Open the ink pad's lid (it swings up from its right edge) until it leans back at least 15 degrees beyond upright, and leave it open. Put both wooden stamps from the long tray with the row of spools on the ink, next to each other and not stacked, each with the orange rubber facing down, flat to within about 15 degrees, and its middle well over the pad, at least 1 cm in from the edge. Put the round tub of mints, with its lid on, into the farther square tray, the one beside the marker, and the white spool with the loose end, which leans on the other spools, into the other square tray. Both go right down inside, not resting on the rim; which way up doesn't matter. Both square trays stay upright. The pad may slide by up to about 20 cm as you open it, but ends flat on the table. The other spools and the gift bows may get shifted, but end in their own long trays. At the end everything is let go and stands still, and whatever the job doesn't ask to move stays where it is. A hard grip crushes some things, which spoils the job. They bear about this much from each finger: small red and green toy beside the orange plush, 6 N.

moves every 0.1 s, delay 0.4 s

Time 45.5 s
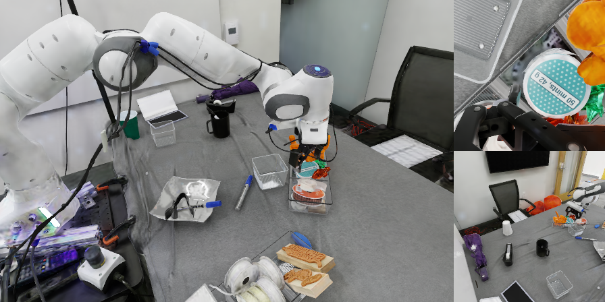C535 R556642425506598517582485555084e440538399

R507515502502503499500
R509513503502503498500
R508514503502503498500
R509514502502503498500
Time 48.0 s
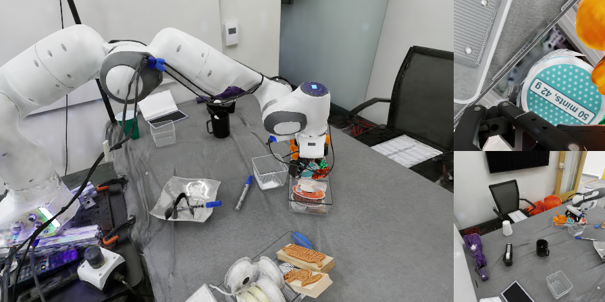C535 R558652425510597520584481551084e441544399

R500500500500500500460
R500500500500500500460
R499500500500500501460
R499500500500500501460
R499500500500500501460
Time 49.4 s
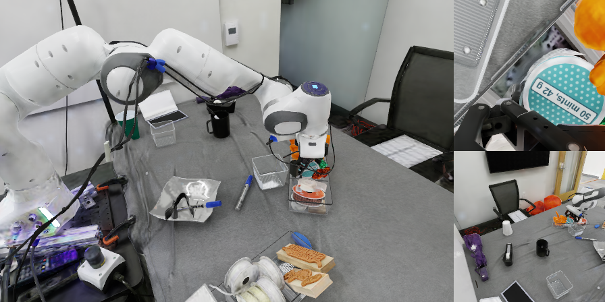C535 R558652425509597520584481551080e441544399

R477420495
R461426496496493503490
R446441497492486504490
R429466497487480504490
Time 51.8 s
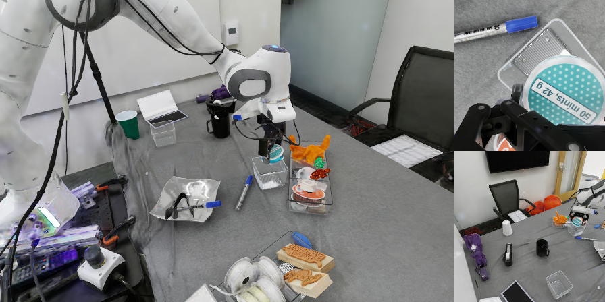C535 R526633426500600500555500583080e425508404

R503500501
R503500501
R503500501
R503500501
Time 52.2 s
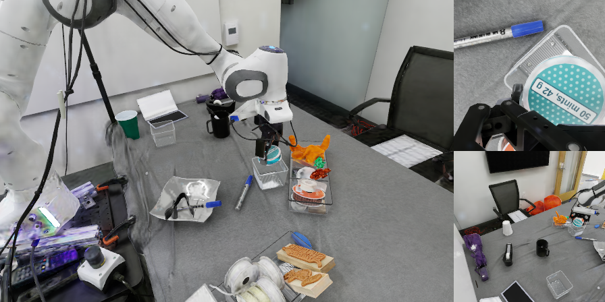C535 R525633426499600500555501583080e424507404

R503500501
R503500501
R503500501
R502501501
R502501501
R501502501
R501502500
R500503500
R500503500
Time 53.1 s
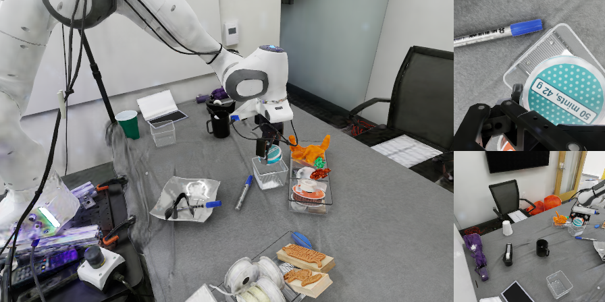C535 R525633426500600500555500583080e424507404

R500514500
R499525501
R500523501
R501526501
R503525502
R503523503
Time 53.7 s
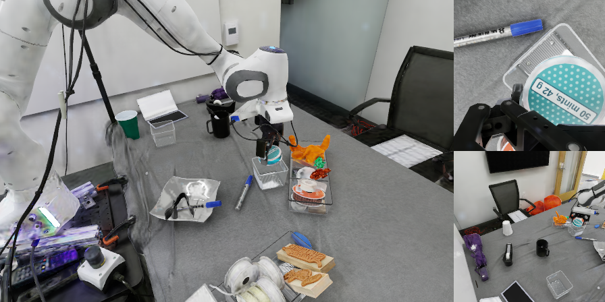C535 R525635426499600500555501583080e425509405

R503516503
R503513504
R503511504
R503510504
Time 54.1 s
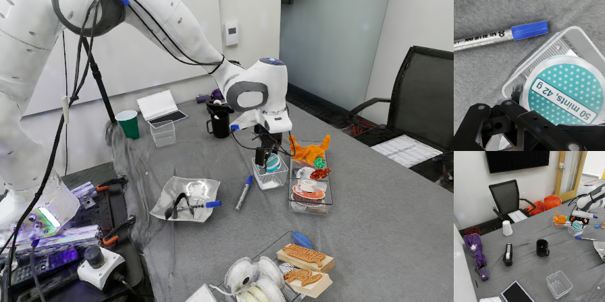C535 R524643425498600499555502583080e427512405

R502510504
R502511504
R502511504
R502511504
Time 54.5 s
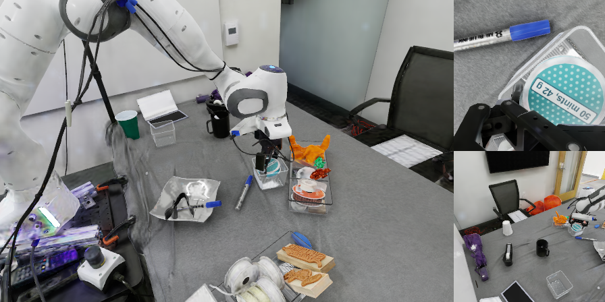C535 R525647425498600498555502583080e429515406

R502508504
R502504505
R502502505
R502500505
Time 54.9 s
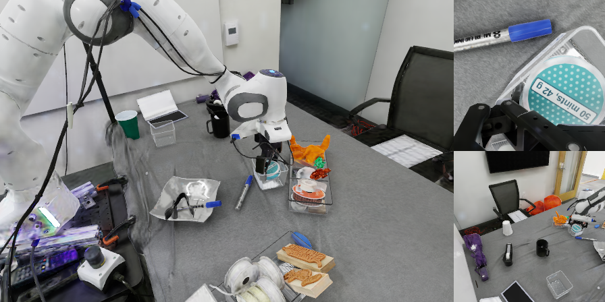C535 R524650425498600498555503584080e430516406

R502500504
R501500504
R501500504
R500501503
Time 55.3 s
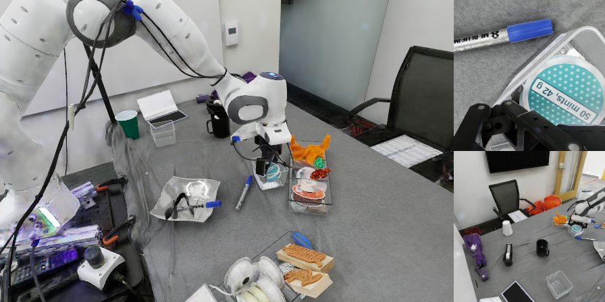C535 R525651425499600498555502584080e430517406

hold
hold
hold
hold
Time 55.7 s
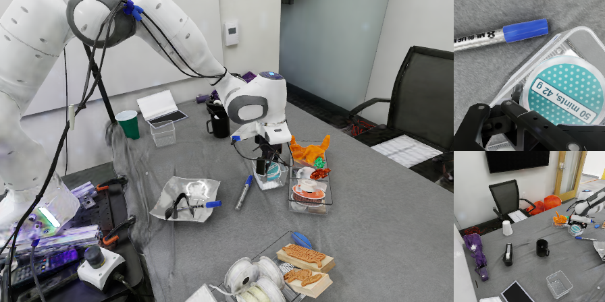C535 R525651426499600499555501583080e430517406

hold
hold
hold
hold
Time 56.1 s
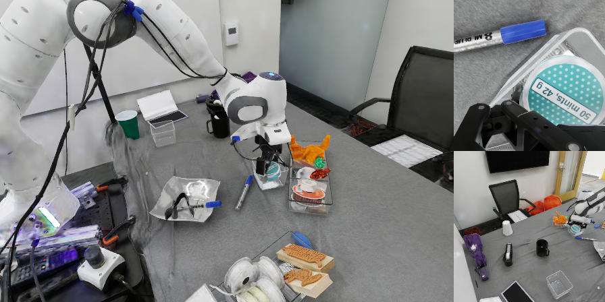C535 R525651426499600500556501583080e430517406

R499499500500500500514
hold
hold
hold
hold
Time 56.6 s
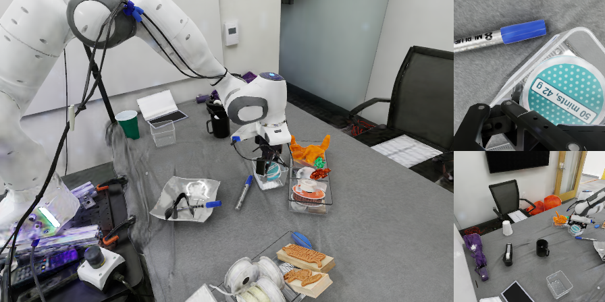C535 R525651426499600500556500583080e430517406

hold
hold
hold
hold
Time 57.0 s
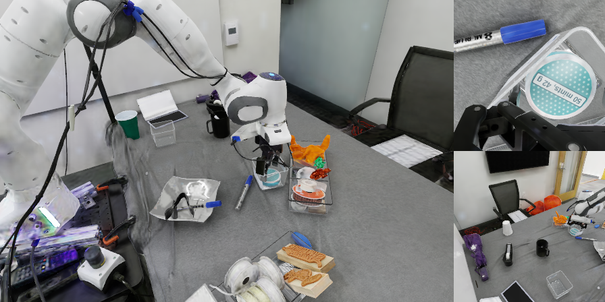C535 R525651426499600500556500583084e430517406

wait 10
R499478499
R500458499
R499436499
R497421499
R495416489
R494418480
R495439457500502502488
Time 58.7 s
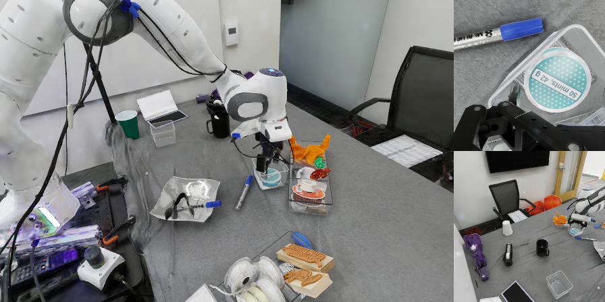C535 R527644426501600501556499583084e428513405

R497459437501505503488
R499482421503507504491
R502497415504508505500
R503504415505508505500
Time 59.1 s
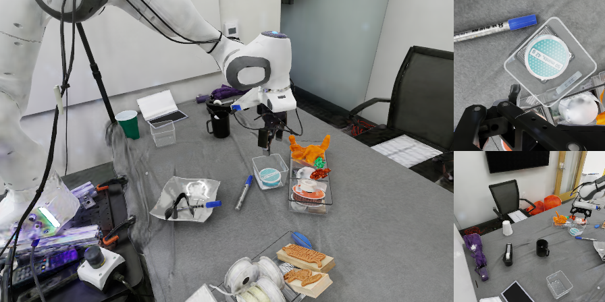C535 R527619423501600502557498582082e421503401

R505506420505508505500
R507505423505507504500
R511505425504507504500
R515506425504507504500
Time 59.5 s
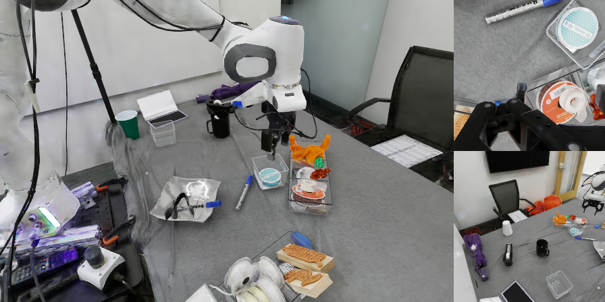C535 R527613398498600505565497576073e418498393

R518506424505507504500
R520508422505507504500
R521508421505507504500
R522509420505507503500
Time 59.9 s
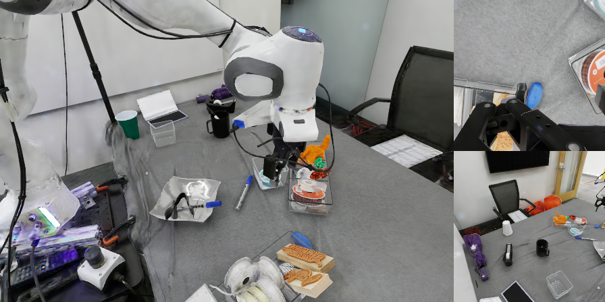C535 R526613373496599510572496569073e420499384

R522509420504507503500
R522510421504506503500
R522511423504506504500
R521521440504504503500
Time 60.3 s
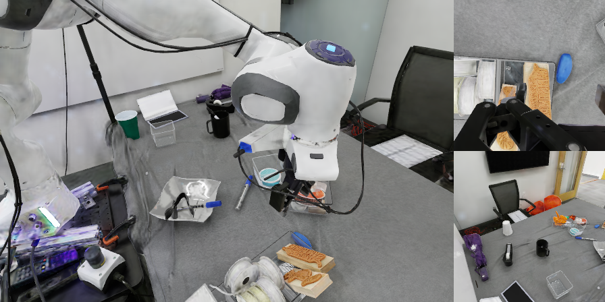C535 R528613348494599516579495562073e424505374

R520531455502503502500
R518535476
R515533491
R513522500
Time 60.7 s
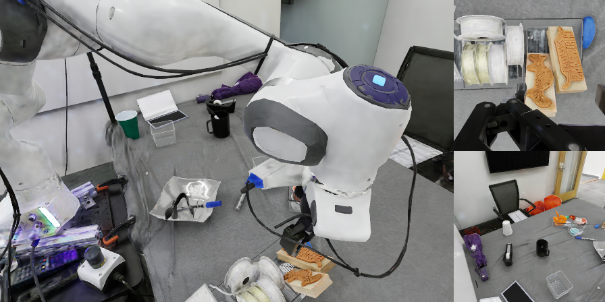C535 R530613325494598521584494554073e429516363

R511512501
R510505500
R508503500
R508503499
